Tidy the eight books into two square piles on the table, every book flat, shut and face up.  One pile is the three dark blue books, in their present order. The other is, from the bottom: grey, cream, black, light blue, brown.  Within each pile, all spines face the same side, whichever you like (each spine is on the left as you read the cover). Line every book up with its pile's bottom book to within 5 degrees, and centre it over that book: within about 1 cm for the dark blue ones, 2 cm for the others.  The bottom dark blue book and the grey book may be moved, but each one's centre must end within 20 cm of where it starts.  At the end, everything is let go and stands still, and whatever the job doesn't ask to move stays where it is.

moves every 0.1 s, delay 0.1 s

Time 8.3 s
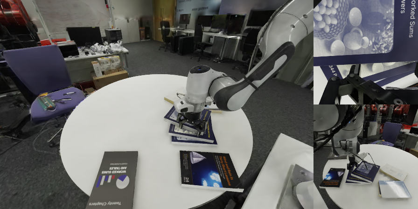C536 R537630362501600500583499444087e628492348

R491454486
R500454516
R512462544501496500500
R520478566500495500500
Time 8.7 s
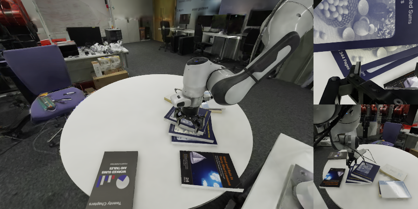C536 R533622361500600499581499442087e628489346

R519487576499495501500
R514494578497495502500
R510500577496495503500
R507504575495495504500
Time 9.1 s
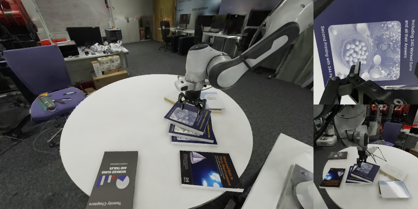C536 R541615384503600504582499443087e632488344

R506507575495495504500
R504512573495495504500
R503516572495495503500
R502520569495496503500
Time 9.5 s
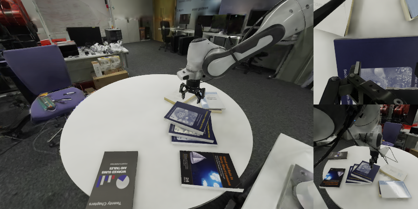C536 R547614408503600504584500445087e635495349

R502523568495496503500
R499521546495496503500
R497519525495497503500
R495527504495497503500
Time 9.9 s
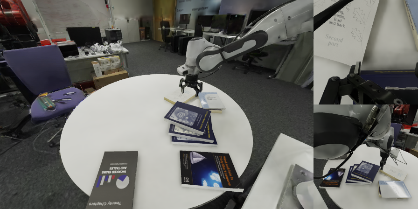C536 R549616430502600504585500447087e632506355

R495534493496498503500
R496542488497498502500
R496546488498498502500
R496537493499498503500
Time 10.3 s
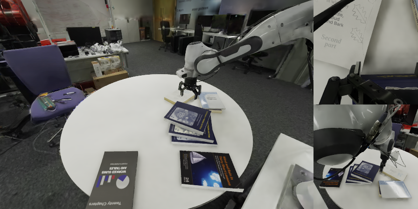C536 R549623429503600500585498447087e630510357

R496526497500499503500
R496516500501499503500
R497511502501499503500
R497510503502499503500
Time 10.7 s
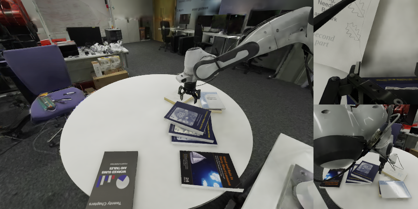C536 R548628427503600498585497448087e630513358

R497510502501499503500
R497510501501500503500
R499508500
R500505500
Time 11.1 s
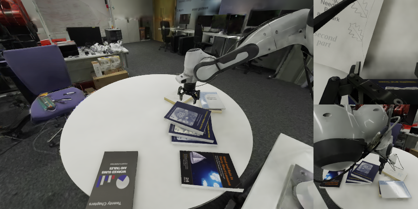C536 R548630428501600500586499449087e630514359

hold
hold
R499497499
R498496499
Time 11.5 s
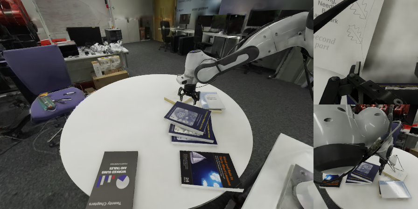C536 R548632428500600500586500448087e631515359

R499497499
R500498499
R501498499
R502499499
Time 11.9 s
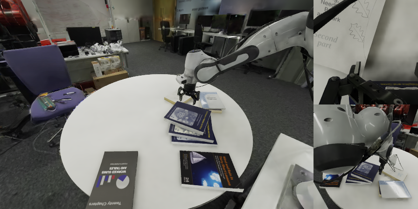C536 R547631428499600500586501448087e631515359

R502499499
R502499499
R502499499
R502499498
R502499498
R499500493
R496500488
R491499484500496499500
R487498483500494499500
R484498482500490499500
R481497482501487499500
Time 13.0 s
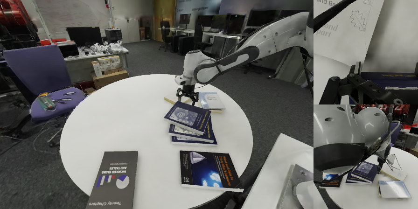C536 R544631424499600499587501451087e631515359

R480498479500485499500
R478499475499483499500
R479500473499484499500
R480501472498484499500
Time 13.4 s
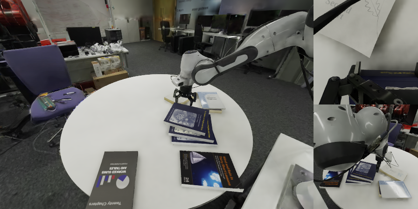C536 R539630421499600501592501461087e629515359

R483501472498485499500
R484502472498486499500
R490501477498490498500
R494500481498493498500
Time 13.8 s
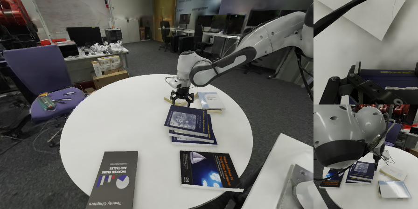C536 R534630417499600502596502473087e627515359

R497501484497495498500
R499501485497497499500
R499501486497497499500
R500501487497497499500
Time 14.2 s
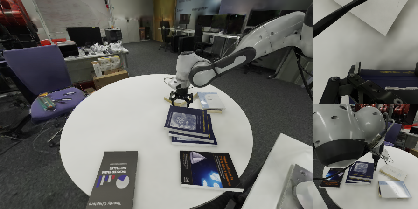C536 R533630416499600502597502475087e627514359

R500501487497497499500
R500501488497498498500
R501501490498499499500
R501501491
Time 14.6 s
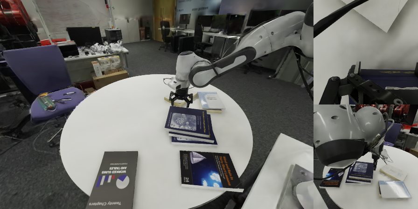C536 R532630414499600502597501477087e626514359

R502501492
R502501493
R502501494
R502501496
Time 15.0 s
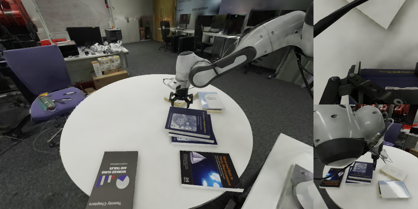C536 R532630413499600501597501477087e626514359

R501501498
R501501501
R501501502
R501501502
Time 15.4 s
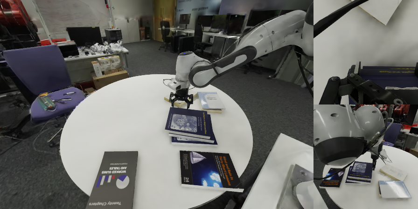C536 R533630412500600500597500477087e626513359

R501501502
R501501502
R501501502
R501501502
R501501502
R501501502
R503496511
R505490520
R512469519501496500500
R517448518501493500500
R523466515502490500500
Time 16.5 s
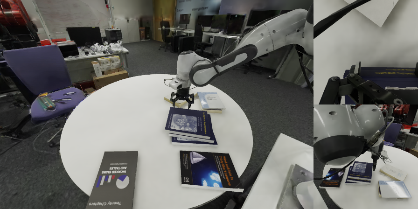C536 R535628413500600498598499479087e627512358

R527492509502488501500
R520523505502491501500
R509541505502494502500
R496549510503497503500
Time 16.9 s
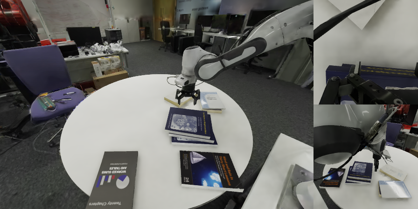C536 R543624413503600497599497487087e632508356

R487552514504498504500
R483537516504499505500
R482521519505500505500
R483510520505500505500
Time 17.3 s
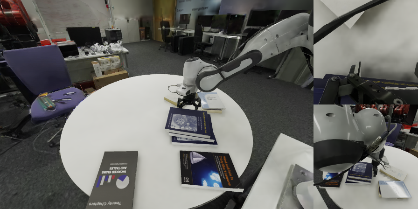C536 R546638411504600496599496490087e631514359

R483506519505500504500
R484504519505500504500
R484504519505500504500
R487504516504501504500
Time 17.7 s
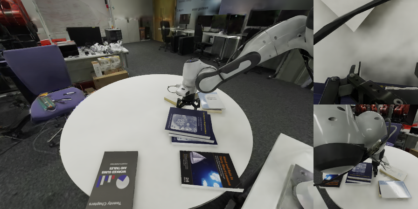C536 R545640412503600497600497491087e631516359

R492503512502501503500
R496501507
R498498503
R499496500
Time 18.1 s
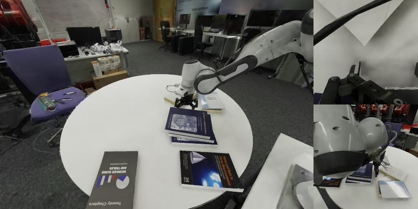C536 R542641416500600499600500490087e630519360

R499495499
R501496498
R503498498
R504499498
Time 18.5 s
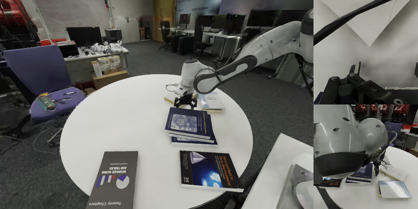C536 R541641416499600500600501490087e630519360

R504499498
R504499497
R503499497
R502499496
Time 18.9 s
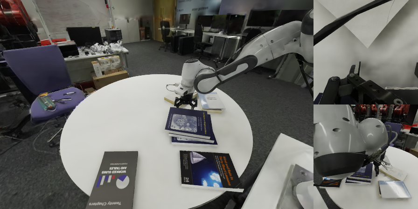C536 R542641416499600500599501490087e630519360

R502499497
R502499498
R502499499
R502499500
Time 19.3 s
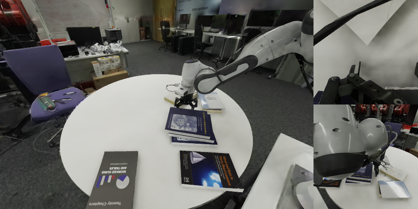C536 R542641415499600499600501490087e631519360

R502499500
R501499501
hold
R499498491
R498498481
R494497474
R490496471
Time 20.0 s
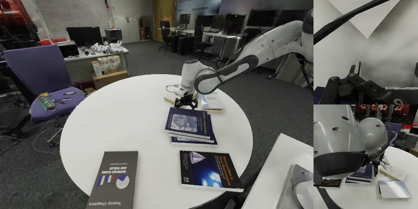C536 R541641413500600499600500490087e631518360

R488495469
R486496466
R486498460497499501500
R486499456494499501500
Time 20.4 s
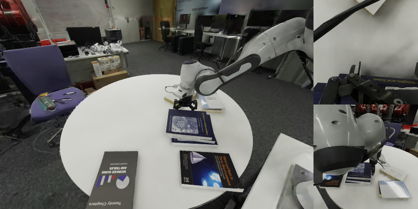C536 R539639408501600500599499489087e631516359

R488500452490499502500
R491500449486499502500
R494501457487500502500
R495501465489500502500
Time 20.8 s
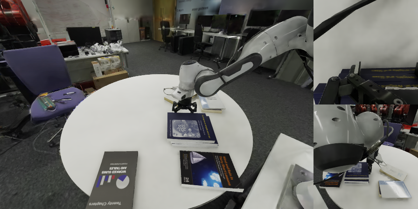C536 R537638400500600497599499490087e630515359

R495502472492499502500
R494502475493499502500
R497503490496499501500
R500505505500499501500
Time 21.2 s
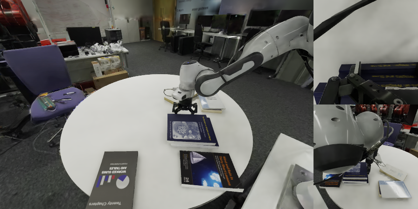C536 R537638397500600493599499489087e631515359

R503506519504499500500
R506507532508499500500
R506507532508499500500
R505506530507500500500
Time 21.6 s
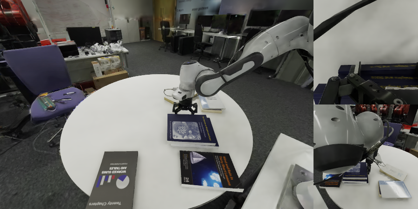C536 R537638398500600494599499490087e631515359

R501505524506500501500
R498503520505499501500
R496502519505499502500
R496502518505499502500
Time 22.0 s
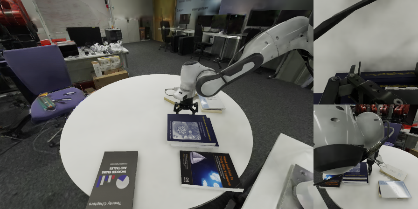C536 R539639400501600496599498489087e631515359

R496502516504499501500
R497502510
R498501505
R499500502
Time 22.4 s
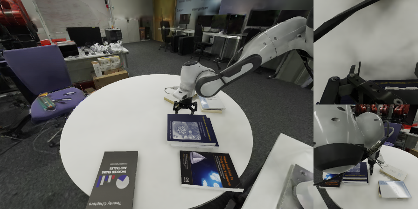C536 R538639404500600499599500490087e631515359

hold
hold
R502500499
hold
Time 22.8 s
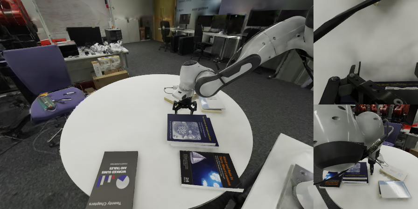C536 R538639405500600500600500490087e630515359

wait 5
R501493507
R503485516
R502461515
R500438510
R490435490497513499500
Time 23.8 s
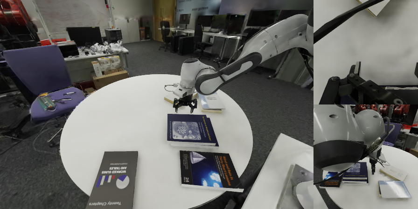C536 R538635409499600502600501491087e630513358

R482441473497525498500
R475461457497535497500
R471477449497541497500
R470489448497544497500
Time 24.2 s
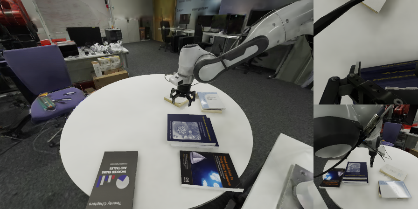C536 R533620407497600501596504474087e630505355

R468493450498546497500
R467495453498546498500
R467496455499547499500
R467497457500547499500
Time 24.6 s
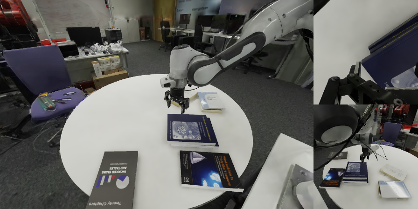C536 R520618390499600500573501432087e621500353

R468498458500547499500
R467500459500547499500
R467502459500547499500
R466505459500547498500
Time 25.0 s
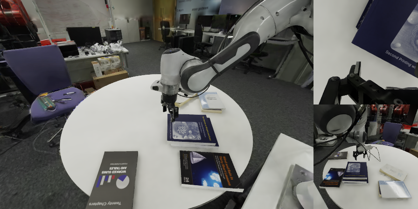C536 R509618377499600500536500407087e612498350

R466508458500547498500
R478518473500534499500
R489528489500521499500
R499537503499511499500
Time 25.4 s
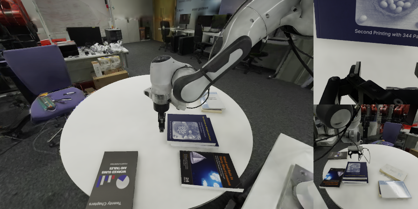C536 R500622365499600501498501400087e602497347

R503543509499507500500
R500547508499505500500
R497550505499503501500
R493538501
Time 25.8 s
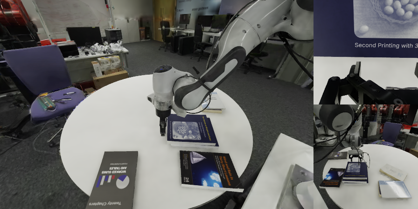C536 R504632368500600501492501400087e599501349

R491525499
R490514498
R490507499
R493505499
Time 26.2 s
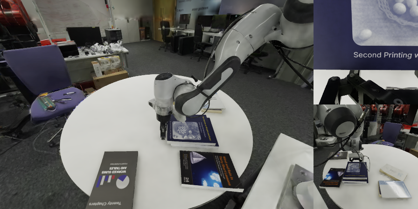C536 R503639368499600500492500400087e598506351

R496504499
R500503499
R503502500
R504501501
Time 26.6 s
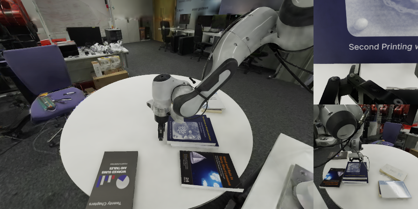C536 R501640368498600500490500400087e597507351

R504500501
R503499500
R502499500
R502499500
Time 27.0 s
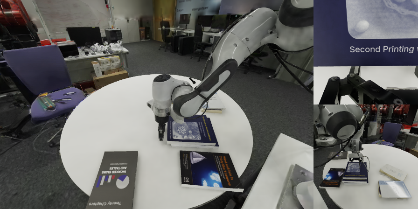C536 R501641368499600500490500400087e597508351

R501498500
hold
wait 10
R511499498500500499500
R521499496
